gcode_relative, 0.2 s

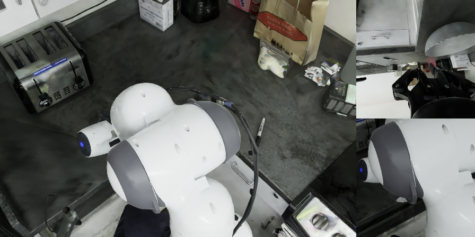R 448 221 123, 74 -39 -55, 53 84 11, 36. Camera -195 -4 1112, 54 15 -83, 26 -97 0

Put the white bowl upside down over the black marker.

G91 G1 X-2.6 Y7.1 Z-1.5 A0.6 B-1.4 C-0.9 S35.1
